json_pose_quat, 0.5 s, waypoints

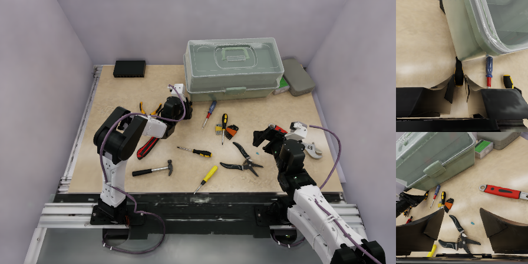R 279 -264 115, 95 1 -31, -13 -89 -43, 92. L 471 58 27, 85 -31 -43, -19 -93 30, 27. Camera -109 12 864, 48 0 -88, 0 -100 0
{"right": {"position": [0.279, -0.264, 0.115], "rotation": [0.140, -0.789, 0.187, -0.568], "gripper": 0.092}, "left": {"position": [0.471, 0.058, 0.027], "rotation": [0.181, 0.845, -0.005, 0.504], "gripper": 0.027}}

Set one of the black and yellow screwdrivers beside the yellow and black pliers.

{"right": {"rotation": [0.140, -0.789, 0.186, -0.569]}, "left": {"position": [0.428, 0.093, 0.029], "rotation": [0.177, 0.847, -0.007, 0.500], "gripper": 0.000}}
